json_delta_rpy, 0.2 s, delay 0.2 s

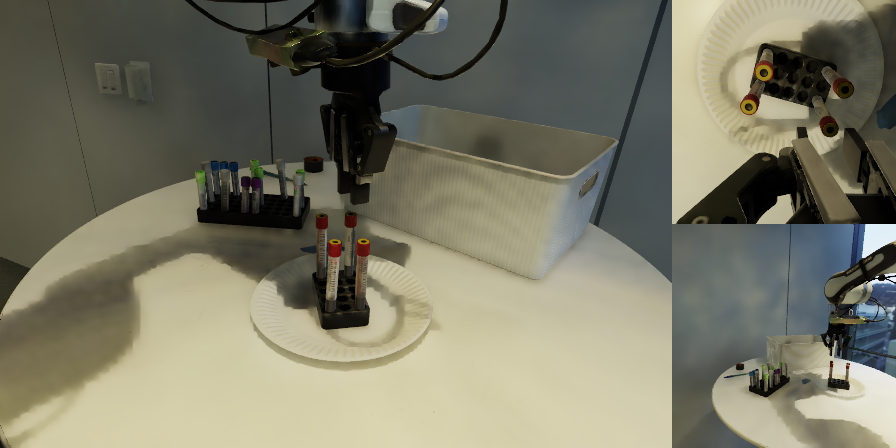R 415 -184 150, 0 -2 -100, 67 74 -1, 30. Camera -57 -355 346, 83 34 -44, 39 -92 3

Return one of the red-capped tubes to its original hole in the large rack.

{"arm": {"position": {"x": 0.1, "y": 0.1, "z": -1.1}}}
